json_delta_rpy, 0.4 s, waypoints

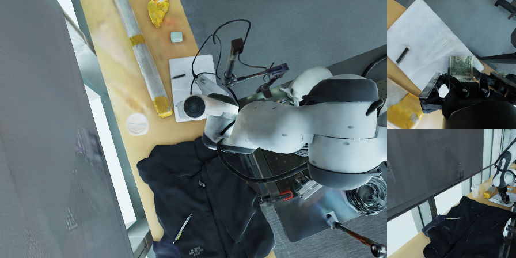R 449 -312 19, -24 -18 -95, -58 81 -1, 68. Camera 588 -75 1076, -5 -15 -99, -95 32 0

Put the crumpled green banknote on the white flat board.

{"arm": {"position": {"x": 2.4, "y": -0.8, "z": -2.4}, "rotation": {"roll": 0.7, "pitch": 0.0, "yaw": -0.1}, "grip": 0.32}}
